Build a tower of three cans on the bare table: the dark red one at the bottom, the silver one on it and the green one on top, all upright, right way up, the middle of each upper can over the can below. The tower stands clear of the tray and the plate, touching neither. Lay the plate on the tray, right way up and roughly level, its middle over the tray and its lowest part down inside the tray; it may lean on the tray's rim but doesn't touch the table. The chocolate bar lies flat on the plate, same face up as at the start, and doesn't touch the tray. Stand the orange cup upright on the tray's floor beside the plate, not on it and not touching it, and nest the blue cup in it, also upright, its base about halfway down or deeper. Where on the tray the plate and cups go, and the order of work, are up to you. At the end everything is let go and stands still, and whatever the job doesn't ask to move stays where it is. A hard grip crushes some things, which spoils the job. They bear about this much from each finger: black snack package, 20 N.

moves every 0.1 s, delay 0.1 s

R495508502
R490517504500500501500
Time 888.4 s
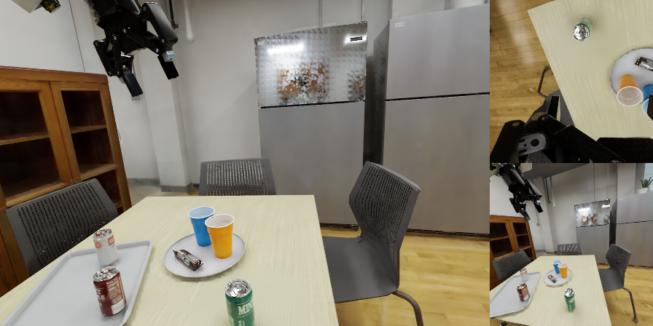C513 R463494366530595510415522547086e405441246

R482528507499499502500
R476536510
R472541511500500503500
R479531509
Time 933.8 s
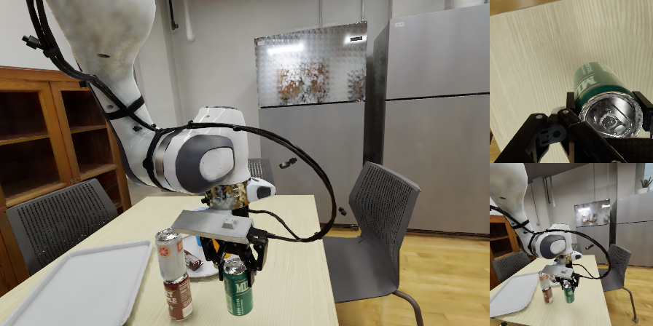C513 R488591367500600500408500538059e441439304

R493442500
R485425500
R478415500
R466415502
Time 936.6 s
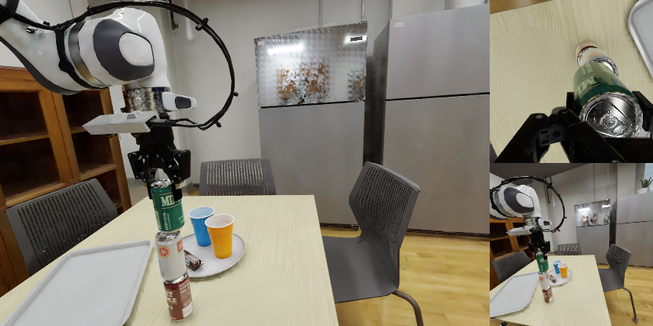C513 R453548380501600499408501538059e418432277

R494502499
R497501499
hold
R502499498
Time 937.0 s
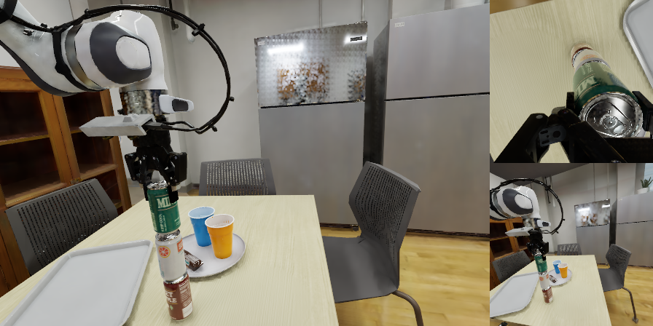C513 R451549380500600500408500538059e417432277

R502498498
R501498498
R500498499
hold
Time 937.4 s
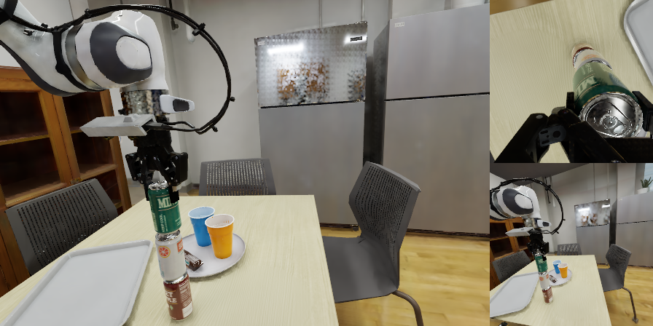C513 R452548380500600500408500539059e417432277

hold
hold
hold
hold
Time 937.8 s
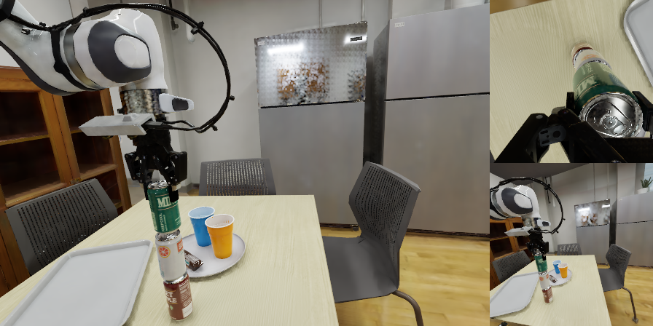C513 R451548380500600500408500538059e417432277

hold
R500501500
R499502501
R499505501
R499507501
R500509501
R500510502
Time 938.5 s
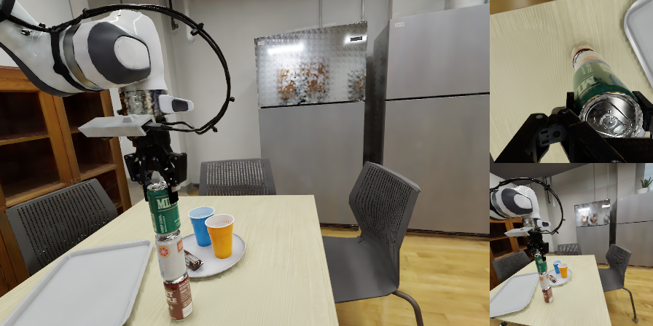C513 R451549380500600500408500538059e417432277

R500509503
R500509504
R500507504
R500506504
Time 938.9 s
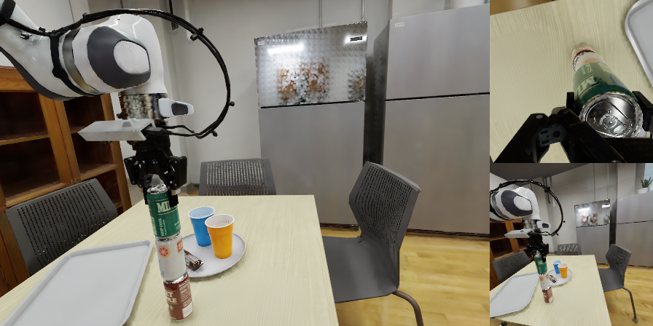C513 R451550379500600500408500538059e417432277

R500505504500500500527
R501504505500500500527
R501504505500500500527
R500504504500500500521
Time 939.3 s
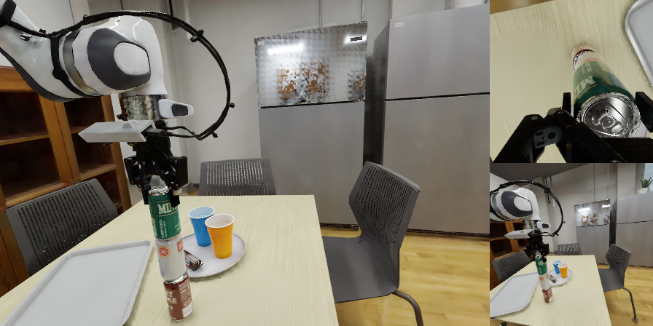C513 R451551379500600501408500538070e417432277

R500504503499500500512
R500503502
R500502501
hold
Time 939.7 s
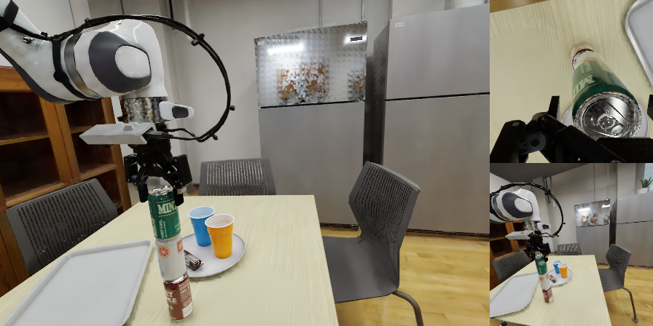C513 R451552380500600500407500538086e418432278

R501499502
R501498501
hold
hold
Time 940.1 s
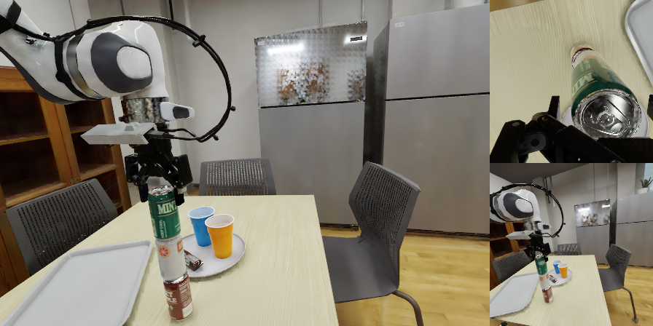C513 R451552381500600501407500538086e418432279

hold
R500491498
R500482498
R500470498
R500461496
R503461501
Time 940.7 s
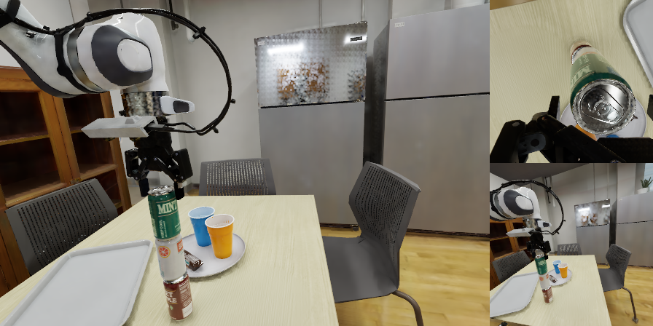C513 R451546382500600500407500538086e417432278

R507466506
R514483516500500501489
R520500524499499502489
R523511529499498503491
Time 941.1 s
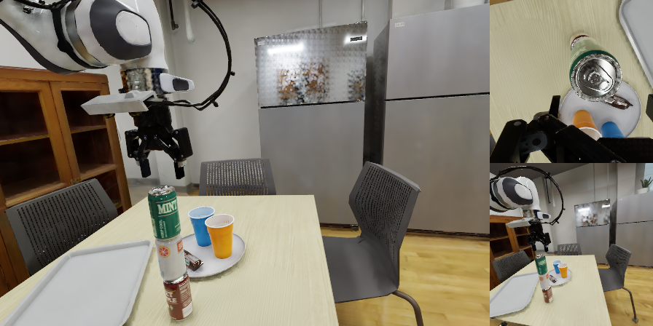C513 R453539385501600502408500538080e417433277

R525521534498497503489
R527525539499496503489
R527527542500496503491
R522521533500496502500
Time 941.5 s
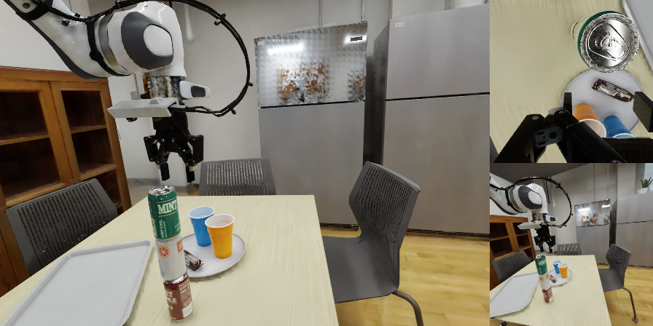C513 R460544395498600501407497537064e424433289

R522521533500496502487
R523521534501496502487
R525523537501495502489
R521520530501496502500
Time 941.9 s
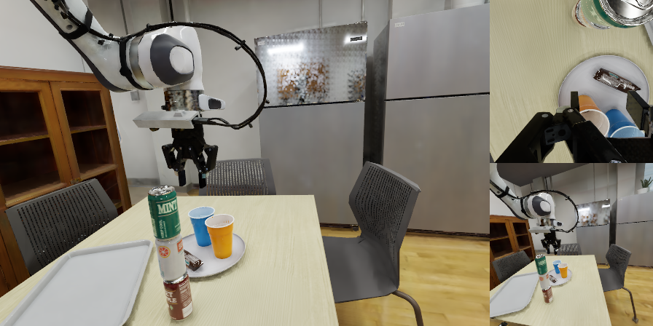C513 R464549403496600501407495535051e429435299

R521522532501496502487
R522523534501496502487
R523525537502495502490
R520521531501496502500
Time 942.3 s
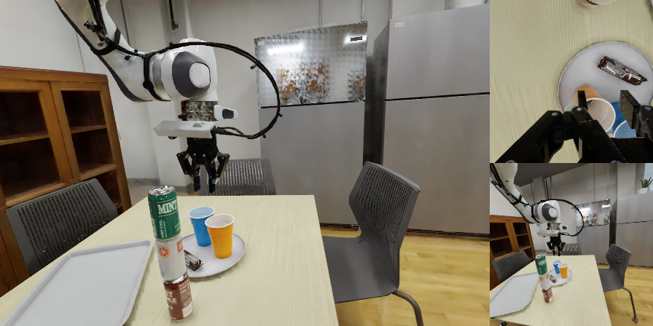C513 R470556413494600502406493532038e436440310

R520523532501496502500
R521524534501496503500
R522526537502496503500
R519522530502497502500
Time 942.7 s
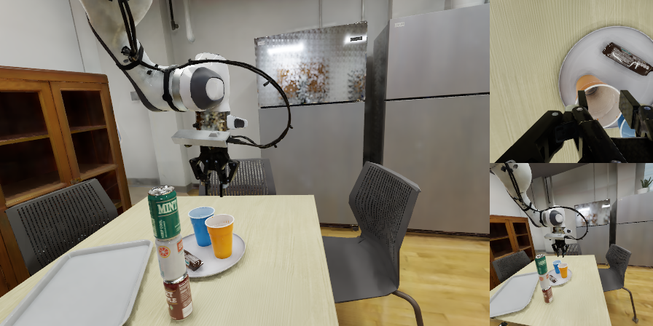C513 R476563421492600502405492530038e441446319

R517523529501497502500
R515522527501497502500
R514520525502497502500
R513518522501497502500
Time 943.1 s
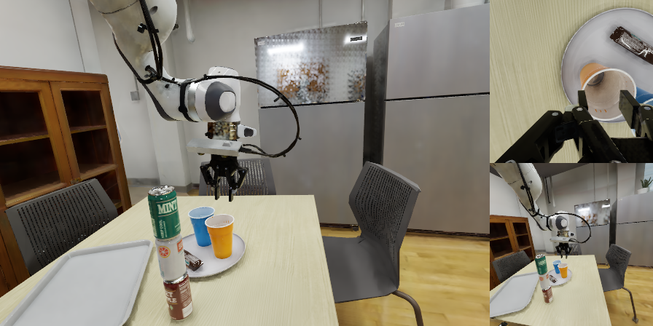C513 R480569427491600502405490529038e445452326

R511514518501497502500
R508512515501498502500
R505510511
R503509508
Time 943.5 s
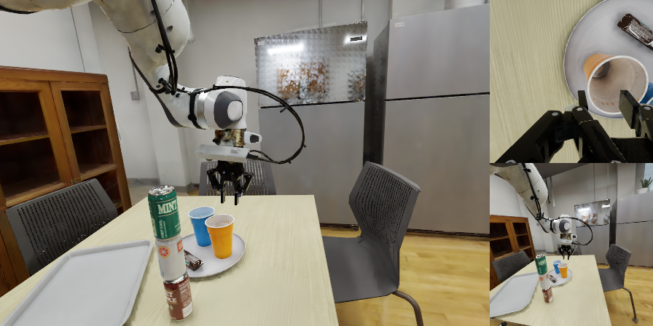C513 R483574432490599503405489528038e448457330

R503508507
R503508506
R503508506
R503507505
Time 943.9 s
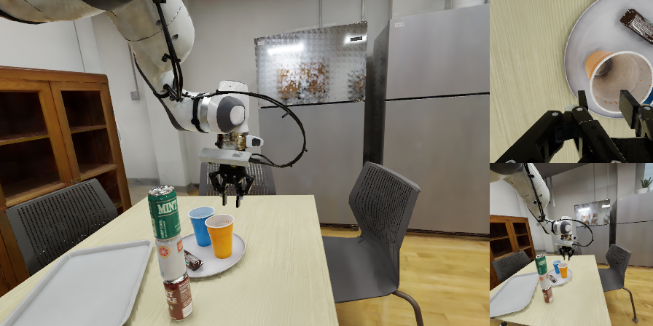C513 R483577434489599503405489528038e449459332

R502505504
R502502503
R501500503
R501499502
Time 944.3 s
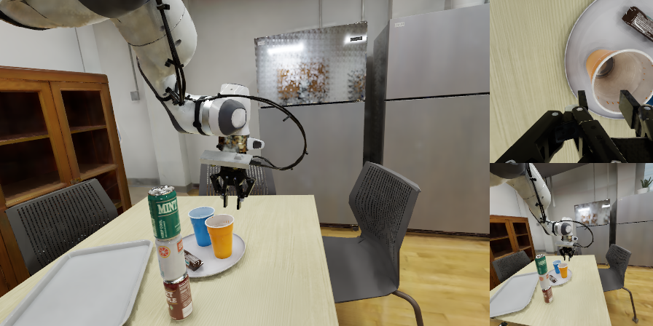C513 R484578434489599503405488528038e450460333

hold
hold
hold
hold
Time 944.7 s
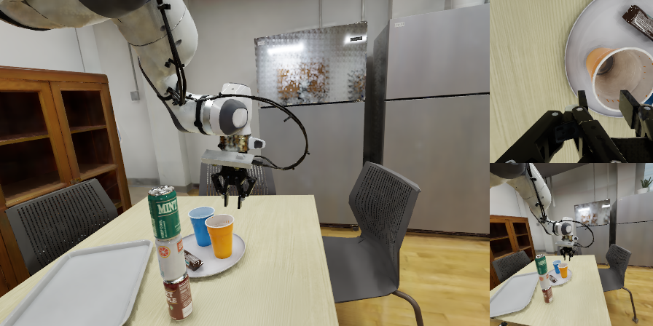C513 R484578435488599504404488527038e450461333

hold
hold
hold
hold
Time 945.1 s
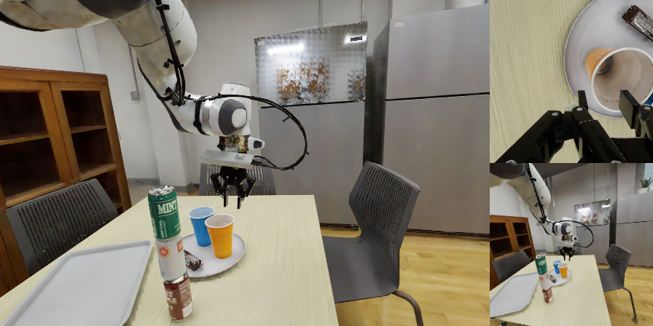C513 R484578435488599503404488526038e450461334

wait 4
R499509500
R498517500
R497525501
R496530503
R496531504
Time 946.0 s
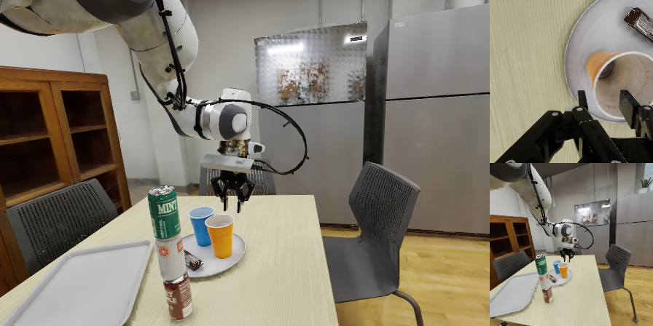C513 R483583434488599502404488526038e450463335

R497530504
R498525504
R499521503
R499515503
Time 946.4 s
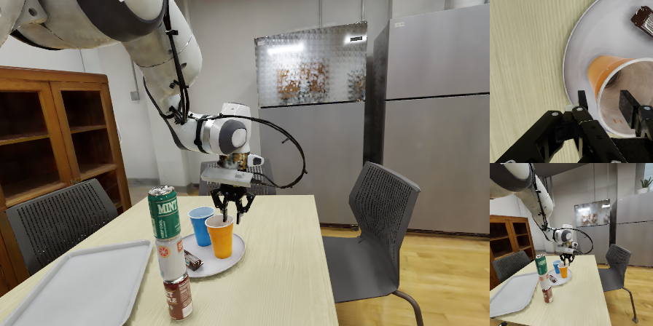C513 R482591434487599502404487526038e451466337

R500511504
R500506504
R501503504
R501501503502499499462
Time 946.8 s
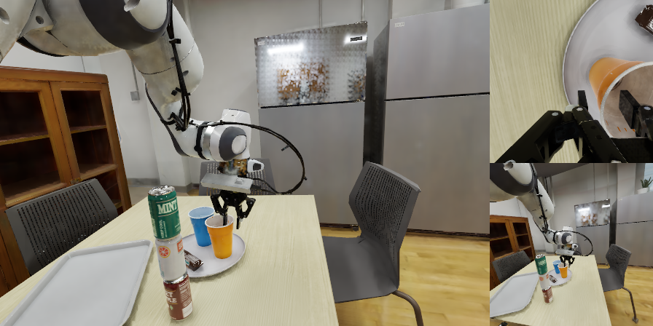C513 R482594434487599502404487526038e452468339

R501500503502499499462
R501500503501499499464
R501500502501499499474
R500501502501499499484
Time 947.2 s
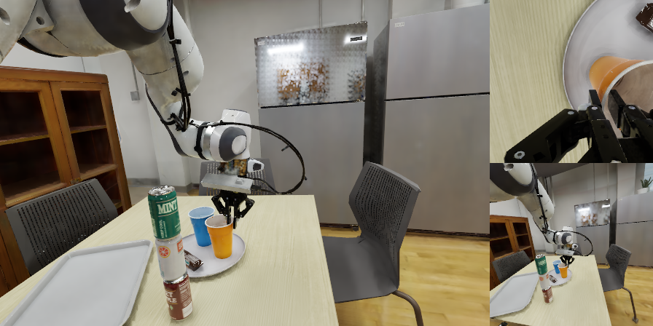C513 R482594435488599503404487526011e452468339

R500501501501499499494
R500501500500500500495
R500501499500500500495
hold
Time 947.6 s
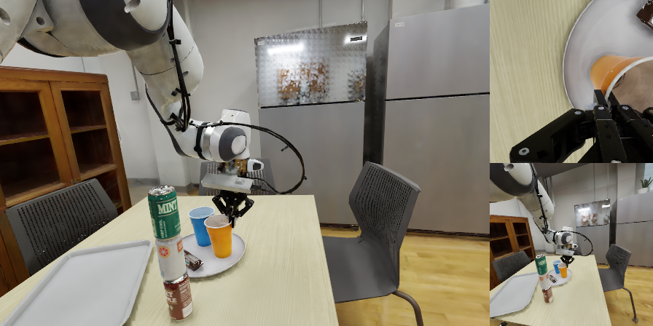C513 R482594436488599503404488526005e452467339

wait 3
R500496499
R500490499
R500479499
R500467499
R499451498
R498438496
R497432494
